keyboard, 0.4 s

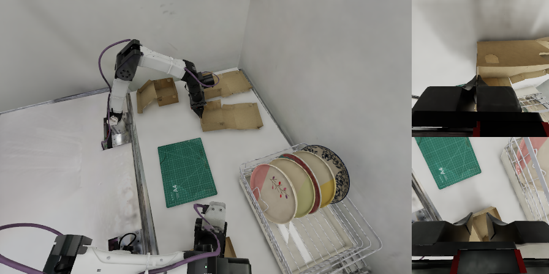R 14 667 67, 10 73 68, 99 -1 -13, 35. L -28 775 631, 14 99 0, 99 -14 8, 2. Camera 825, 0 84 54, 100 0 0

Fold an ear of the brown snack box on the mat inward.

L> s1 x2
